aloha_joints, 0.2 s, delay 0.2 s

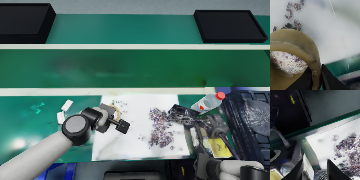R joints -63 82 -73 -121 -31 -34 -61, 314 -237 158, 0 1 -100, 35 94 1, 30. L joints -65 34 -74 -85 -11 19 -69, 487 118 96, -1 1 -100, -91 41 1, 12. Camera 377 3 666, 43 -3 -90, -2 -100 2
[-1.129, 0.586, -1.294, -1.486, -0.197, 0.328, -1.204, 0.13, -1.105, 1.438, -1.266, -2.117, -0.545, -0.601, -1.062, 0.33]

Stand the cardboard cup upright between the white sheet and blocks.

[-1.110, 0.625, -1.246, -1.409, -0.176, 0.323, -1.196, 0.00, -1.074, 1.249, -1.216, -2.039, -0.540, -0.603, -1.142, 0.33]
